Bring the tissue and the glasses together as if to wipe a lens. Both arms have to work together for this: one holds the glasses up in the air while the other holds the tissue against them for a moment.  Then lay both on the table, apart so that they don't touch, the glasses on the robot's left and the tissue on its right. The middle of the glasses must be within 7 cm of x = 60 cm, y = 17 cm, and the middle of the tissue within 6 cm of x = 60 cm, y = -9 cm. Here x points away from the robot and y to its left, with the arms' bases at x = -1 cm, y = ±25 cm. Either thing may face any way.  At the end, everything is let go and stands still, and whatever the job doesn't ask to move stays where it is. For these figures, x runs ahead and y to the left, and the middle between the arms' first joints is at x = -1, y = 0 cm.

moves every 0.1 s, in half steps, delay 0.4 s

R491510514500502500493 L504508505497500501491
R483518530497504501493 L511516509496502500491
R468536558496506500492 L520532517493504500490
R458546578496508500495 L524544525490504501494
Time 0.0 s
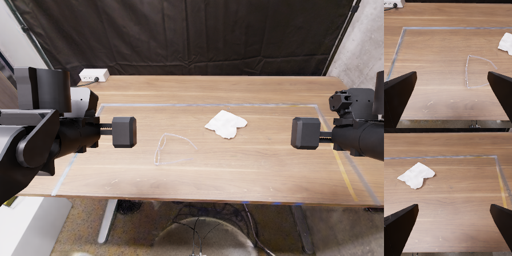C547 R572583327504565576600500495086 L446583331502565576600500497086

R447562594494512501489 L531558529487504501487
R446568601494512501500 L535562531486504500495
R448570597494512501489 L533566530486504500487
R449568591494512501500 L530564528486504500495
R454572584494514501489 L526568526486504500487
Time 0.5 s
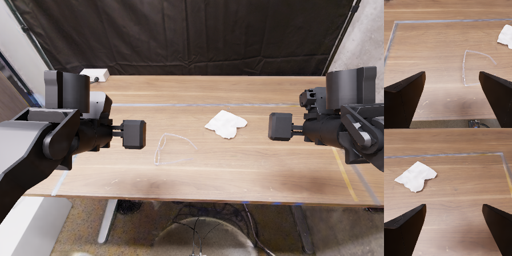C547 R565592339508568573600500490069 L451590334504570571600501494064

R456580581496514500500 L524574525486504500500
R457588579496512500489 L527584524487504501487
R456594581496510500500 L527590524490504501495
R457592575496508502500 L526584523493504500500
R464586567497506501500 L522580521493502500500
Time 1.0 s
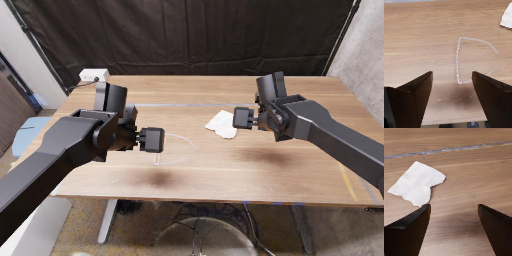C547 R551613364516572567598498478049 L459610341506580560599501489038

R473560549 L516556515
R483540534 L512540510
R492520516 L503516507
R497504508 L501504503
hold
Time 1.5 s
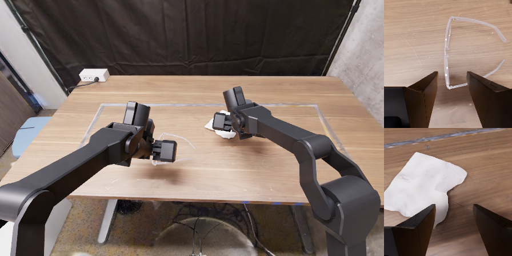C547 R542634379520574564596497472045 L465629346507584554599500487034

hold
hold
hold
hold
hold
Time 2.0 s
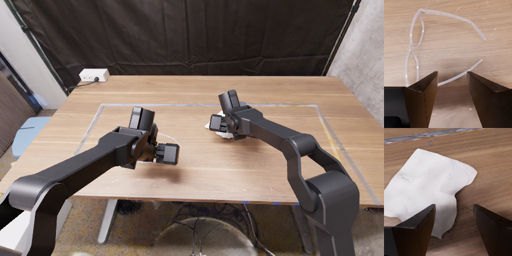C547 R541639382521574564596497472045 L465632346507584554599500487034

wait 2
R499502502 L479504510
R501504506 L455504519
R499508509 L432512528
R499510513 L422516533500504500500
R498518511499502502500 L442520527
R502520508 L470522517
R501532506 L495534508
R501546506 L498544506
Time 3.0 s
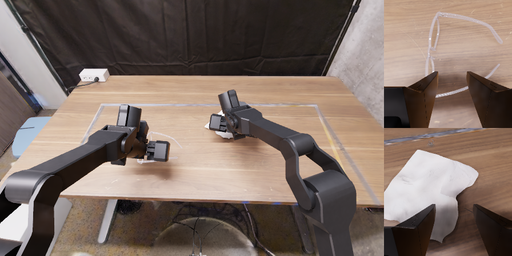C547 R541640384521574564596497472045 L453634352507584554599500487034

R501542503 L501542503
R502534501 L502534501
R500518500500500500460 L501518498498500499466
R500508500500500500460 L501508498498500499466
R501506498498500499469 L500502500500500500481
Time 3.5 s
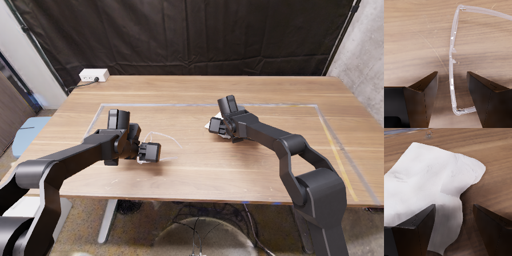C547 R541647385521574564596498471045 L450641354508584554599500486034

R502508497498498499490 L501502498500500500493
R501506498498498499493 L499502497500500500493
R502508497497500501493 L501504498498502499493
R501506498498500499493
R501506498
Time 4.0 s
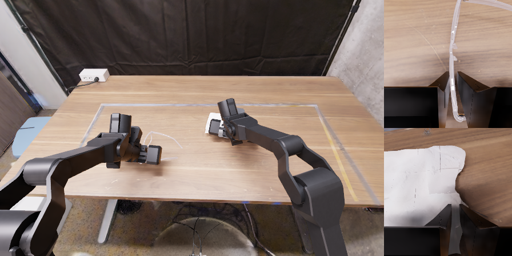C547 R541649386521573565596499471007 L450644354508583554599499486007

hold
R498504499
hold
hold
R497490498 L502488501
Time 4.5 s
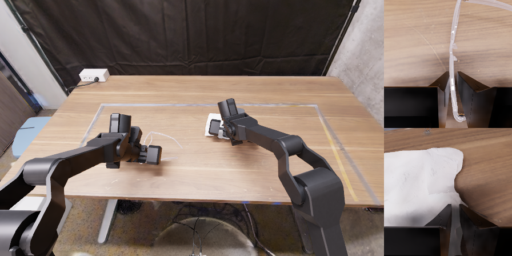C547 R541649386521573565596498471007 L450644354509584554599498486007

R492478497 L506472502
R483452497502486497493 L514456504502504501493
R478430498505472492493 L519446507503506502494
R473418497510456485493 L527456510505520503494
R469416497512446481493 L533468511504534505494
R465430495512436477493 L550478515506546506494
R465440495513428475493 L566482518507552507494
R459446493516422475493 L585486523509556508494
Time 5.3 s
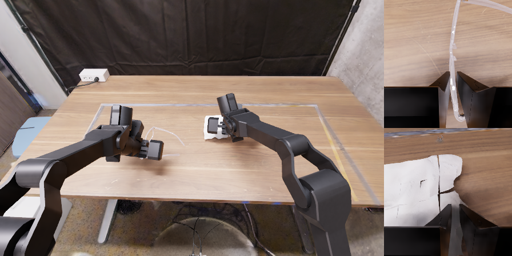C547 R538640384516573567598494484007 L453637355510584554598500482006

R453448492516422475493 L594488527511560509494
R445450489517424473493 L599488530511560509494
R440452486514424474493 L599488530508560510494
R449456487513432475493 L590490526506554509494
R453462489513438480493 L581494521507550507494
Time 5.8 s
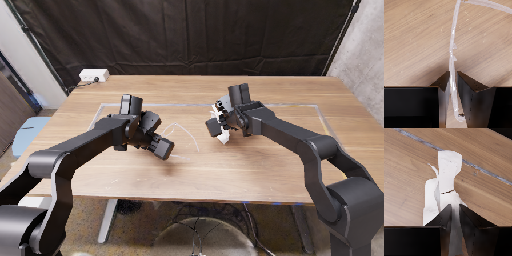C547 R529626383485566574588475540007 L468632360528582551582507443006

R465472492511450483493 L557494515507538504494
R477480495509462486493 L540496511505530503494
R488486497506480494493 L517494506503516502494
R497492501504494498493 L505496503502506501494
R499494502
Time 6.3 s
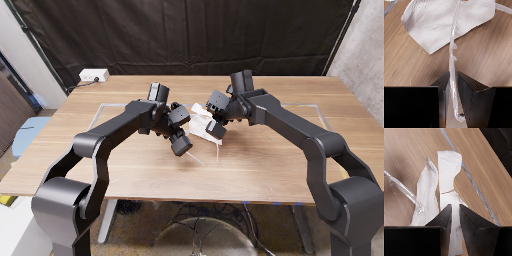C547 R516617381456565561545457578007 L490631366544581538546516413006

R499494502
R500492500
R502492501
R500494500
hold
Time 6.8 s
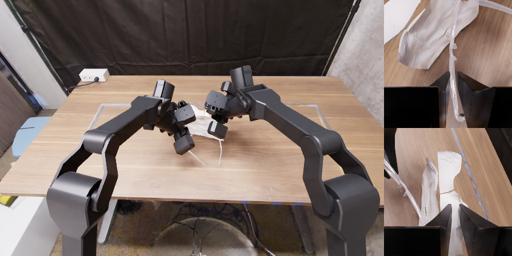C547 R514617380451566557533454582007 L494631367547581535536518409006

hold
hold
hold
hold
hold
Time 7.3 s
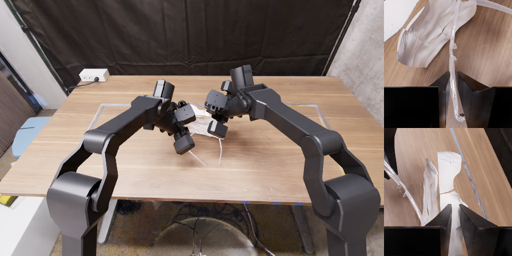C547 R514616380451566557533453582007 L494631367547581535536518409006

hold
hold
hold
R501486491 L500486500503502502494
R498476477 L501472503506504502494
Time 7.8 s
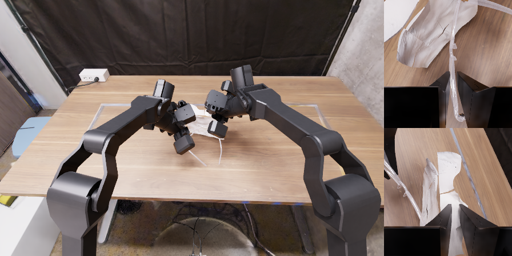C547 R514616380451566557533453582007 L494631367547581535536518409006

R496460462 L500450504511508502494
R495448452 L500438504512510503494
R495450456 L499446502511508505494
R498456466 L501458503510506504494
R499472483 L501480503503504502494
R500484496 L499494502
R500488500 L500500500
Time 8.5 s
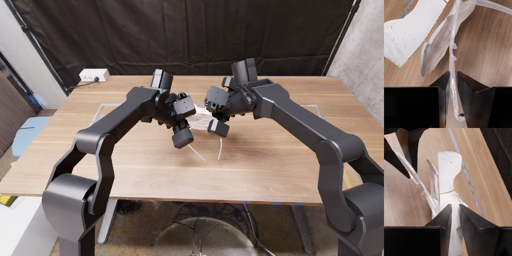C547 R513605372451565558532452582007 L494619368548579538531526408006

R500488500
R500490500
R500494500
R500496500
hold
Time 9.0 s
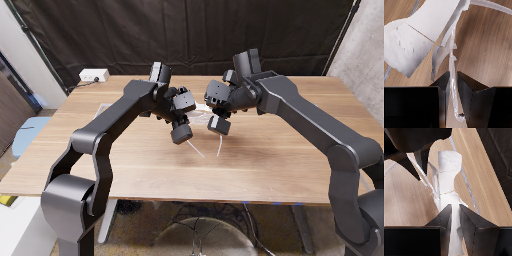C547 R513600370451566558532452582007 L494617369548579539529528408006

hold
hold
hold
hold
hold
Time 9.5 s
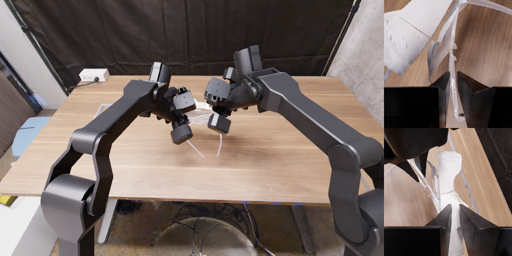C547 R513598370451566558532452582007 L494617368548579539529528408006

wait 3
R503510507495508508493 L488506500
R506520516490518515493 L478510500
R513542527482530524493 L462518504498492499494
R517556537479536529493 L449522510496484495494
R522564540474544533493 L444528510491474492494
R525568539472548537493 L441528510489466491494
R527562532472550541493 L443530519486462491494
R527558524470552543493 L443530526486458491494
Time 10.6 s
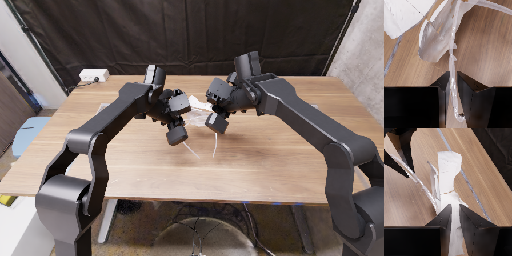C547 R514604374452564560549464579007 L489619369547579540532527409006

R537562521469552542493 L439534537486456489494
R545564519471550538493 L436540545484456488494
R551566516475544536493 L436540552486458489494
R554566515477540533493 L440538554486458491494
R552562514481532526493 L452538545488464493494
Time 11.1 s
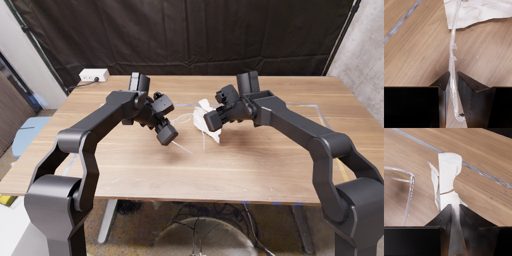C547 R522621382459565565588507548007 L473627375538580546563513424006

R552556514484526521493 L459536538491470492494
R544546509493514512493 L474532526494480494494
R541538507498504503493 L488528516495488497494
R535526505 L495522508
R527518505 L498522506
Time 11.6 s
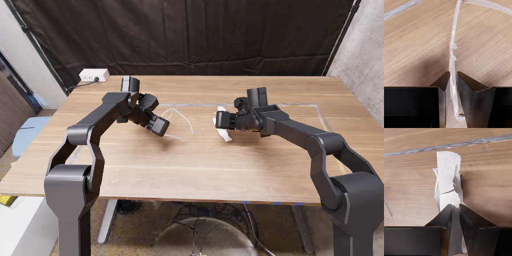C547 R534635385465567566593534515007 L460636385529583548584501446006

R521514504 L496518502
R517510503 L499516502
R509506501 L497508501
L500506500
L499504497
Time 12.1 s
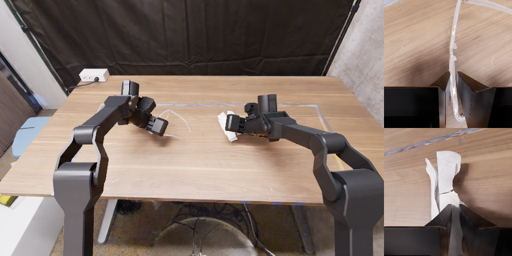C547 R543642386465567566592537511007 L457642389527584548588499453006

L498504499
L498504499
hold
hold
hold
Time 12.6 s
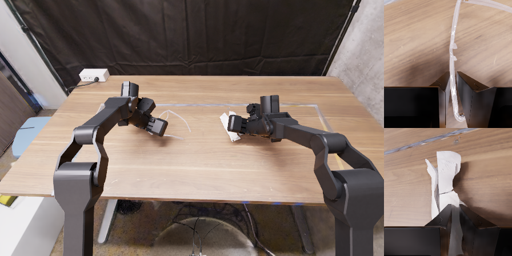C547 R545643387465567566592537511007 L457643389527584548588498453006

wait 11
R500500500500500500533 L503502499500500500528
R498502499500500500533 L502500501500500500528
R500500500500500500528 L500500500500500500523
R500500500500500500506 L502494501
L502496501
hold
hold
hold
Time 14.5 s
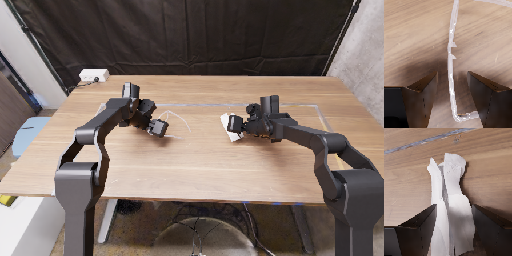C547 R545644387465567566592537511041 L457645389526584547588498453035

hold
R502480497 L496484495
R505468492 L496468491
R510446485 L491444485
R511434479 L490432482
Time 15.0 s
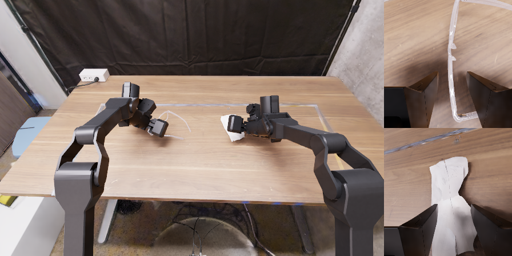C547 R545643387465567566592537511039 L457644389527584547588498453034

R521422463 L482422465
R527418451 L474418451
R528430449 L474430448
R524442454 L475442453
R514472474 L487472473
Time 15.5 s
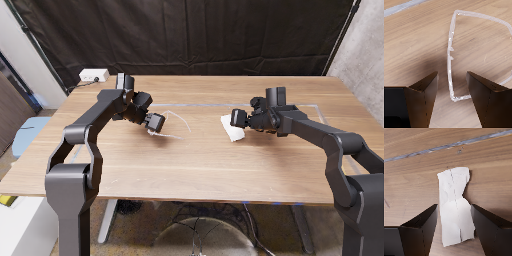C547 R547632383465567566592537511039 L455633385527584547588498453034

R504494490 L494490491
hold
hold
hold
hold
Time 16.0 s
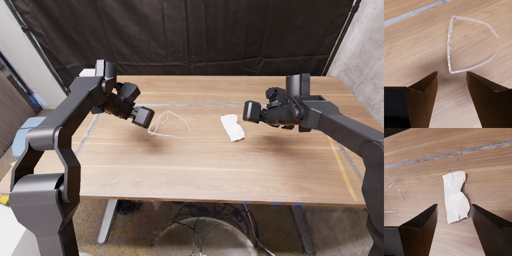C547 R552617374465566566592538511039 L450618376527584548588498453034

hold
hold
hold
hold
hold
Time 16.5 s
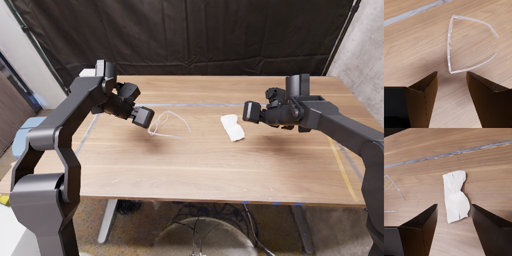C547 R552618374465567566592538511039 L450618376527584548588498453034

hold
hold
hold
hold
hold
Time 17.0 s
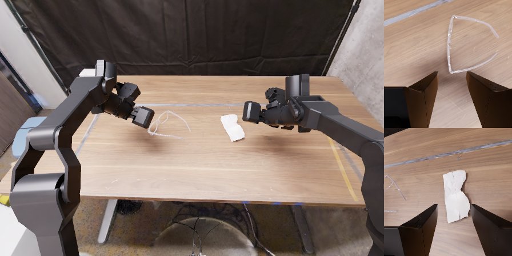C547 R552618374465567566592538511039 L450618376527584548588498453034

done
